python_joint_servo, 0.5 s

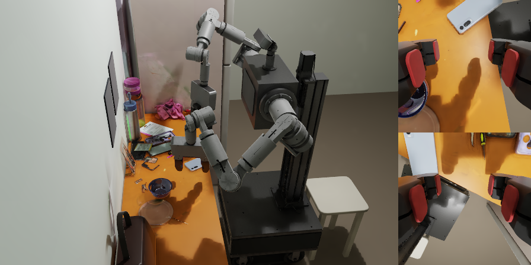R joints 28 87 143 88 -58 57 40, 312 -139 108, 7 3 -100, 46 -89 0, 106. L joints -138 -73 133 -110 -70 103 29, 382 152 94, -6 -45 -89, -98 21 -4, 106. Camera 493 1561 1273, -8 -82 -56, -99 10 0
right.servo_j([0.496, 1.525, 2.490, 1.530, -1.018, 0.994, 0.701])
right.gripper.move(0.106)
left.servo_j([-2.417, -1.271, 2.326, -1.921, -1.218, 1.805, 0.512])
left.gripper.move(0.106)

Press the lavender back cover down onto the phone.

finish()
